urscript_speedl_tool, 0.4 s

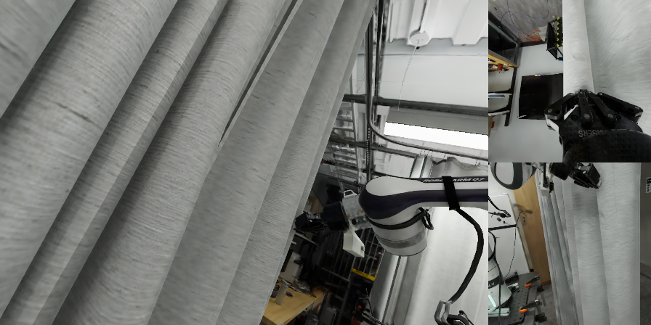R 139 -27 738, -66 56 50, -61 0 -80, 4. Camera 474, -9 -20 97, 91 -41 0

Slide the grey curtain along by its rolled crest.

speedl(in_tool([-0.012, -0.118, 0.016, 0.00, 0.00, 0.00]), a=5)
rq_move(255)
